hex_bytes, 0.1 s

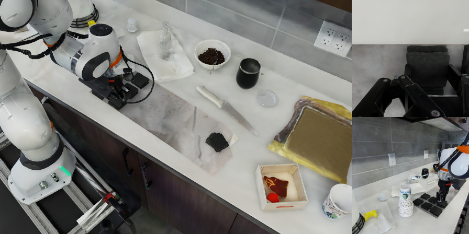R -224 1015 786, 0 100 0, -79 0 61, 54. Camera 1043, 0 82 57, 100 0 0

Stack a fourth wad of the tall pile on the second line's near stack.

7FC7FC803800800800D6F
